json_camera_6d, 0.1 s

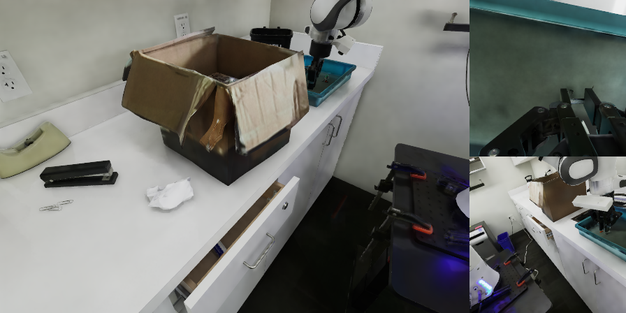R 305 -281 949, -1 77 64, -49 56 -67, 22. Camera 439, -1 -76 -64
{"arm": {"position": [0.305, -0.281, 0.949], "rotation": [0.870, 0.324, -0.372, -0.493, 0.556, -0.669], "gripper": 0.022}}

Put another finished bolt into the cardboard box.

{"arm": {"position": [0.298, -0.306, 0.906], "rotation": [0.863, 0.315, -0.395, -0.505, 0.560, -0.657], "gripper": 0.000}}
